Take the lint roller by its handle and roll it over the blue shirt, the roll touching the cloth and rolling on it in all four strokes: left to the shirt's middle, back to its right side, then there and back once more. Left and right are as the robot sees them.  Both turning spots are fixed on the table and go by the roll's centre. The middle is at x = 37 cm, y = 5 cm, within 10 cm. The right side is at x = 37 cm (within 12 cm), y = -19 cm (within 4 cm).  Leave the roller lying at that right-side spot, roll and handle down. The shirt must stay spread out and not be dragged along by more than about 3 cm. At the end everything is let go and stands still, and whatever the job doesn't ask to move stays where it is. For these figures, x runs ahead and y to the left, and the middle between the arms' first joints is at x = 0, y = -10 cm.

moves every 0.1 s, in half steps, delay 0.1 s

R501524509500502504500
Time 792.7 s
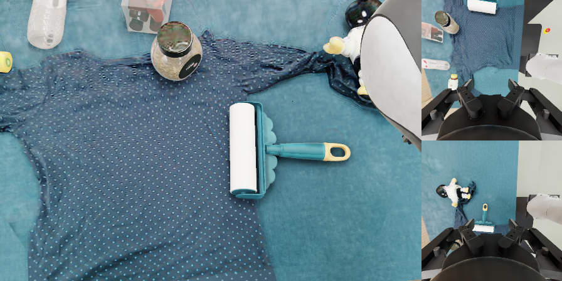C568 R556639318501600499509498400085e565551201 L431637308502600499511499401085e440551191

R502546518500502511500
R500594532499504519486
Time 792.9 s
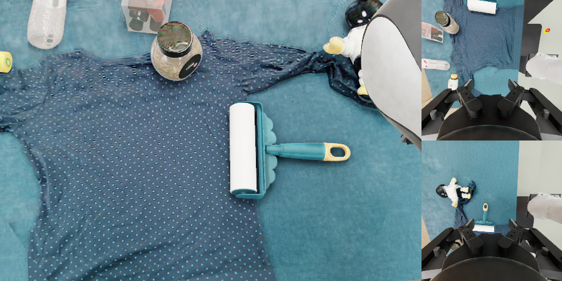C568 R556642319499600499508499400085e565551203 L431637308502600499511499401085e440551191

R497620542499506525486
R488630538500508528480
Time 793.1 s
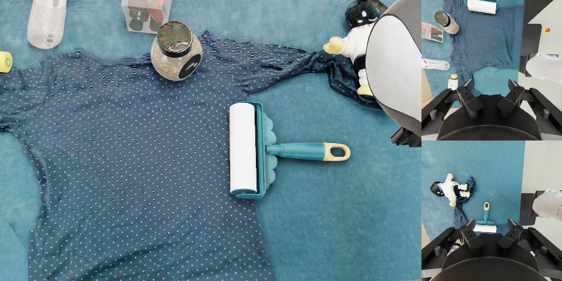C568 R557652322491600498507499400077e566548211 L431637308502600499511499401085e440551191

R481622533502508529489
R472610523502506529489
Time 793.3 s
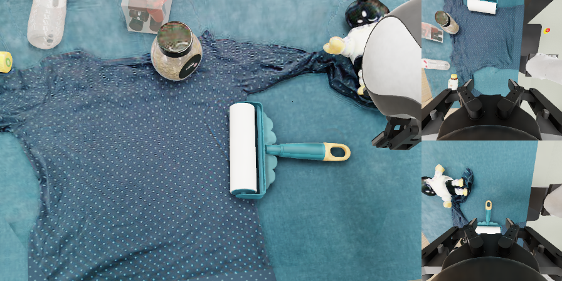C568 R555666325481598498503499400067e567545224 L431637308502600499511499401085e440551191

R469610520500506528500
R473580513500506522500
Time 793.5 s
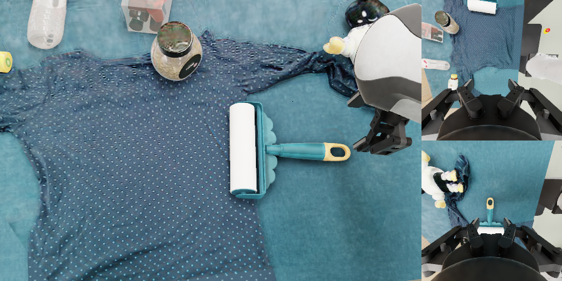C568 R552681327468595499501499400060e567544240 L431637308502600499511499401085e440551191

R479550511503504514500
R487514506502502507500
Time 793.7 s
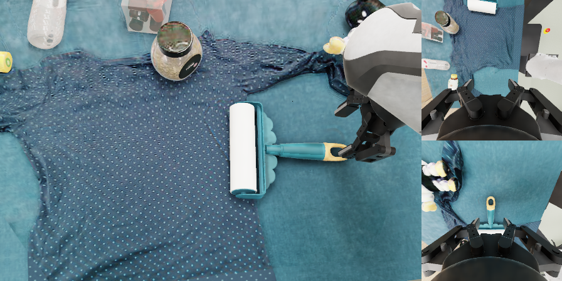C568 R550686328464593499499499400060e565544247 L431637308502600499511499401085e440551191

R496504500
hold
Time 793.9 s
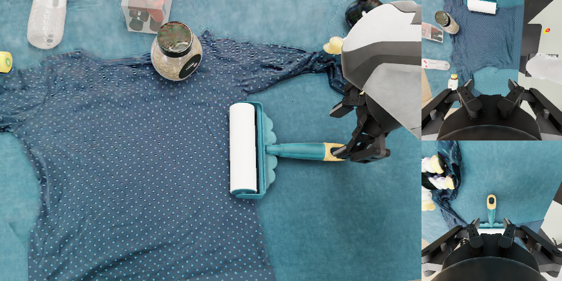C568 R549687328462593500499500400060e565545249 L431637308502600499511499401085e440551191

hold
hold
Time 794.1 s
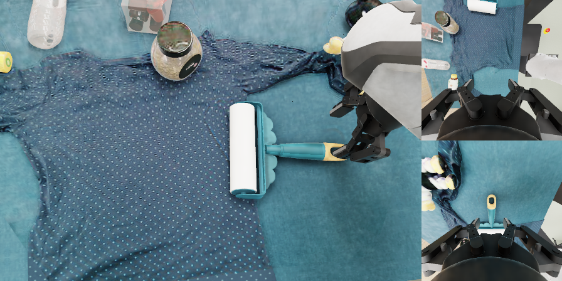C568 R549687329463593500498500400060e565545249 L431637308502600499511499401085e440551191

R496516500501500503500
R489532500
R480556503500500506500
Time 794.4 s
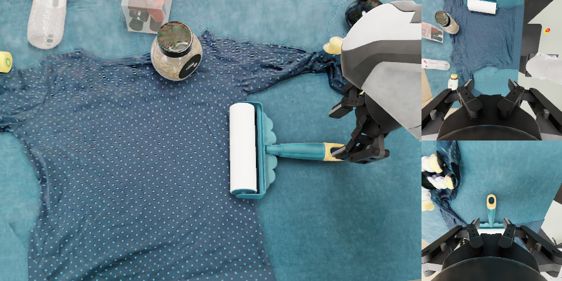C568 R548689328462592500499500400060e564545251 L431637308502600499511499401085e440551191

R474566505501500509500
R476560508501502509500
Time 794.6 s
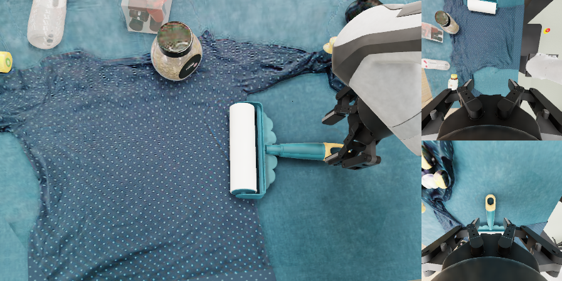C568 R546695328459591500499499400060e561546257 L431637308502600499511499401085e440551191

R479552505502502507500
R481534504
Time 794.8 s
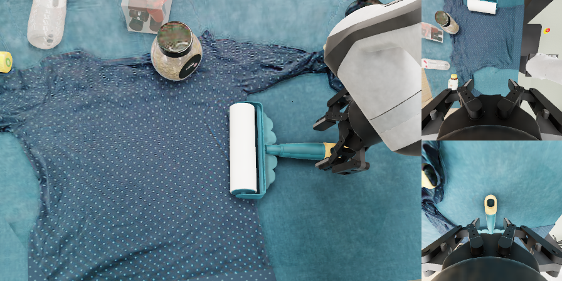C568 R544701328457590500498499400060e558549265 L431637308502600499511499401085e440551191

R486528503
R493518502501500498489
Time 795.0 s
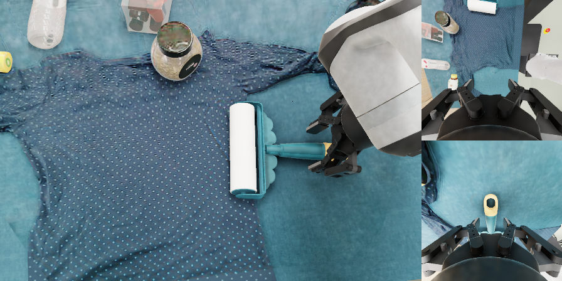C568 R542705328456590500498499400060e556551269 L431637308502600499511499401085e440551191

R495512502501500498489
R496508500500500500460
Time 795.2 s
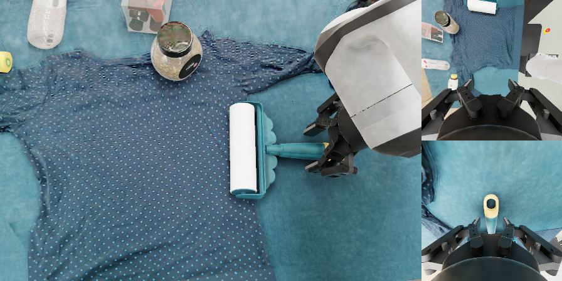C568 R541706328456590500498499400053e555552271 L431637308502600499511499401085e440551191

R497506501502500501460
R499504502502500501460
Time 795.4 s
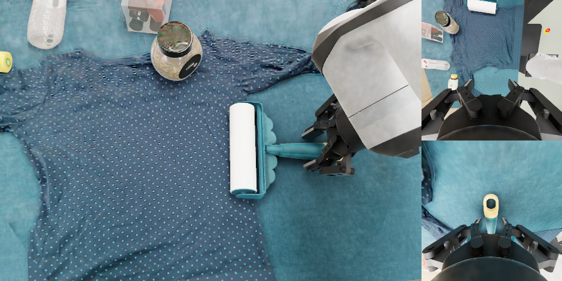C568 R541707328456590500498499400042e554552271 L431637308502600499511499401085e440551191

R499502502500500500462
R500502500500500500471
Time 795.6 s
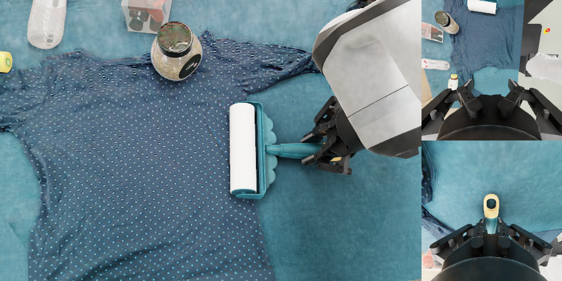C568 R541707329456590501498500400028e554552271 L431637308502600499511499401085e440551191

R500502500500500500473
R500502500500500500473
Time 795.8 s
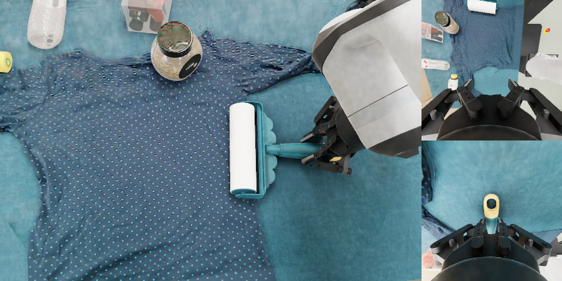C568 R541707329456590501498500400027e554552271 L431637308502600499511499401085e440551191

R500488500501500498473
R498476499
R491452496500496489490
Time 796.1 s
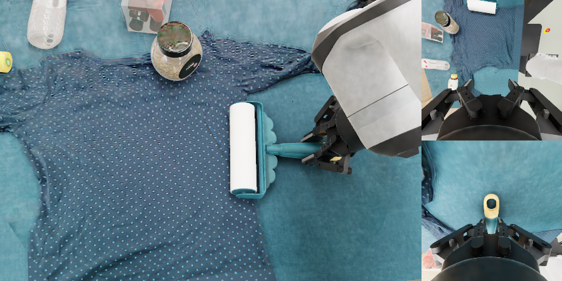C568 R541706329456590501498500400027e555551270 L431637308502600499511499401085e440551191

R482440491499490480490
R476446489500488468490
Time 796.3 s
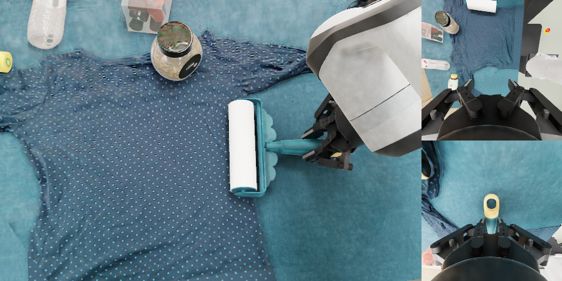C568 R540701329461592500501500400027e556549265 L431637308502600499511499401085e440551191

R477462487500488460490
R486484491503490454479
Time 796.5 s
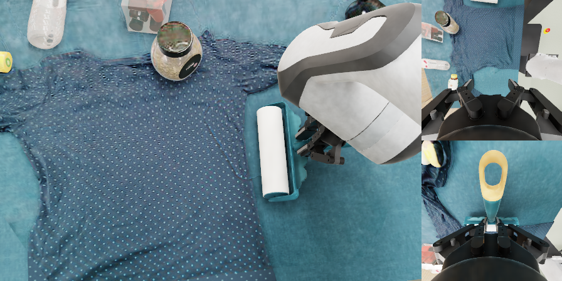C568 R537696328472596498506500400016e557547257 L431637308502600499511499401085e440551191

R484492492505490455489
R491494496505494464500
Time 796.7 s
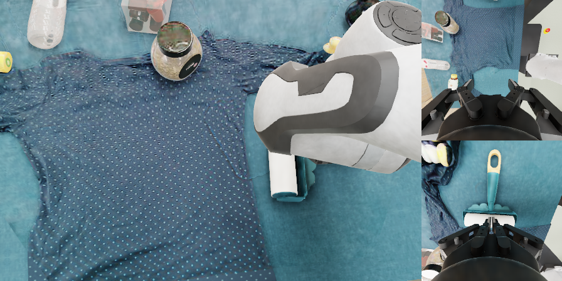C568 R535695327487599498510499400003e557546255 L431637308502600499511499401085e440551191

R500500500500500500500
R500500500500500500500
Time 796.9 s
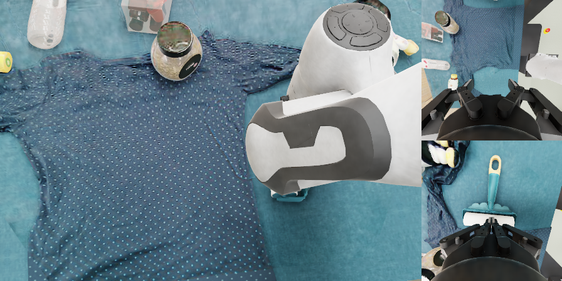C568 R534694326497600499511500401001e557546254 L431637308502600499511499401085e440551191

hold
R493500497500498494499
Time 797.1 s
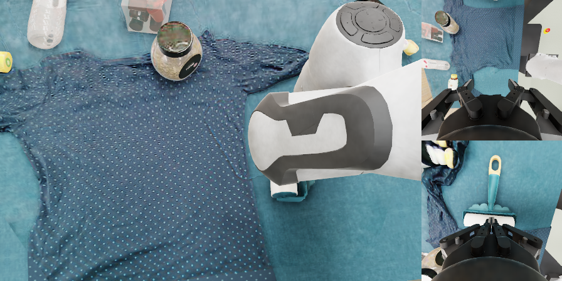C568 R534694327495600499511500401001e557546254 L431637308502600499511499401085e440551191

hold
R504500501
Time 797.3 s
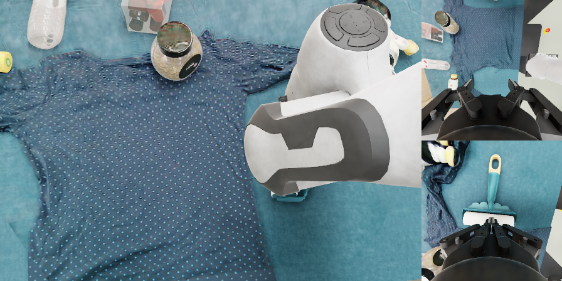C568 R533694326497600499512500401001e557546254 L431637308502600499511499401085e440551191

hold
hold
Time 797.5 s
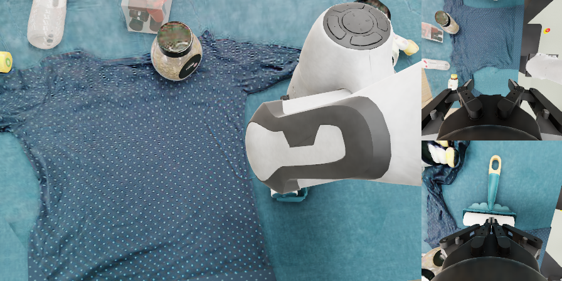C568 R534694326497600499512500401001e557546255 L431637308502600499511499401085e440551191

hold
R521494502501502509540
R544490502501504515540
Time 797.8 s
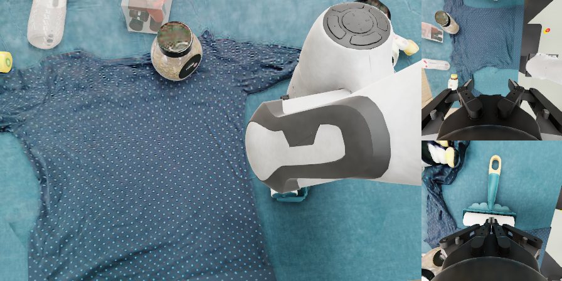C568 R534694327496600499512499401003e557546254 L431637308502600499511499401085e440551191

R580482503500508528540
R596480500497508535540
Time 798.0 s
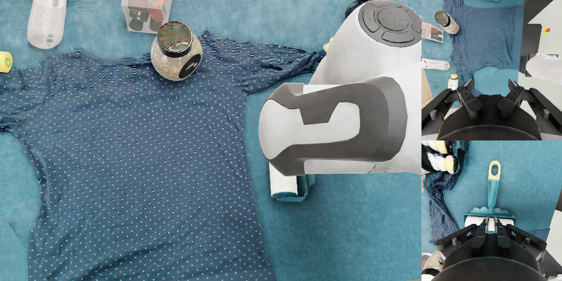C568 R540693327489599499509500400018e560545253 L431637308502600499511499401085e440551191

R601482504497508542537
R600488506498508540529
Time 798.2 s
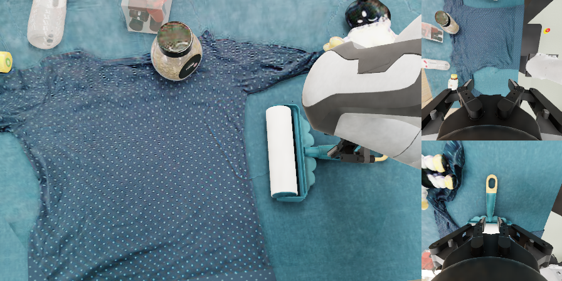C568 R551691327475597499505500400035e564545251 L431637308502600499511499401085e440551191

R577494506499506530521
R558500505498504521512
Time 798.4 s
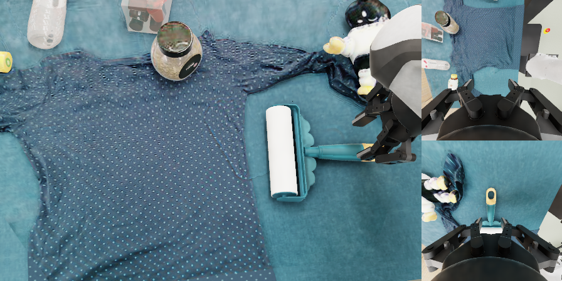C568 R561690328462592499502500400052e567545252 L431637308502600499511499401085e440551191

R520502503499502508500
R504502501
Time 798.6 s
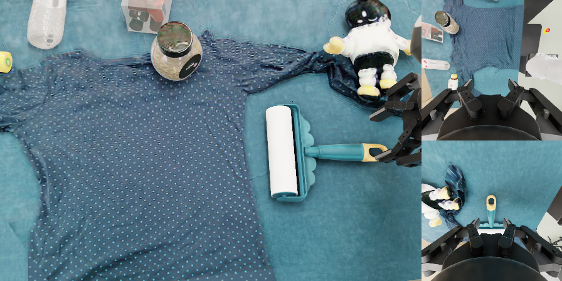C568 R566690328456590500501500400060e568546254 L431637308502600499511499401085e440551191

R494500498
hold
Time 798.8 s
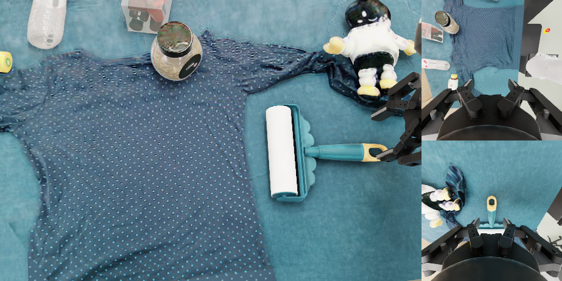C568 R566690328456590499501500400060e567546255 L431637308502600499511499401085e440551191

hold
hold
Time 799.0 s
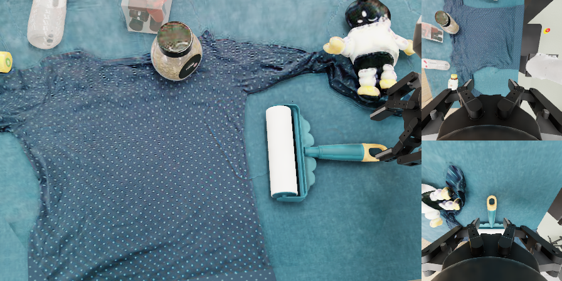C568 R566690328456590500501500400060e567546255 L431637308502600499511499401085e440551191

hold
hold
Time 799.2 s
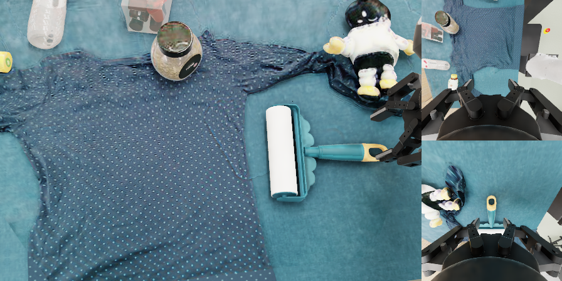C568 R566690328456590500500500400060e567546255 L431637308502600499511499401085e440551191

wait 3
R494514500
R487528499
R476548501
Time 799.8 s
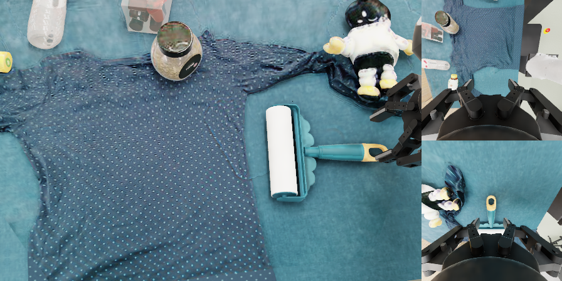C568 R566691328456590500500500400060e567546256 L431637308502600499511499401085e440551191

R471558504
R472552506
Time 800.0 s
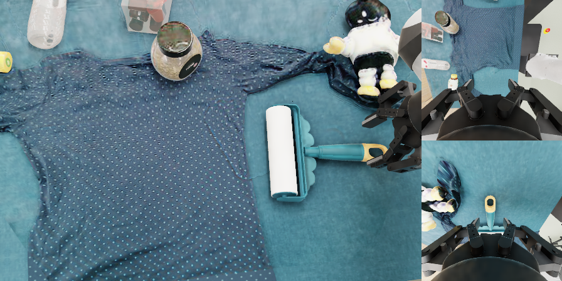C568 R563696327456590499501499400060e564547261 L431637308502600499511499401085e440551191

R476544506
R483530506
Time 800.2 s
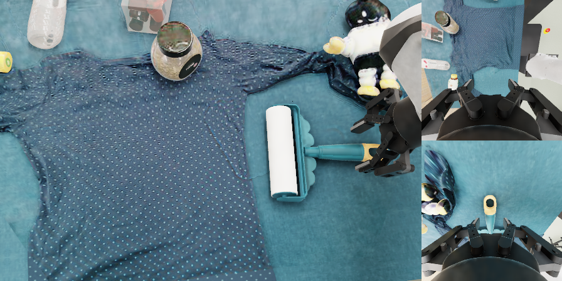C568 R560702327457590499501499400060e561550267 L431637308502600499511499401085e440551191

R488526504
R492518503502500501490
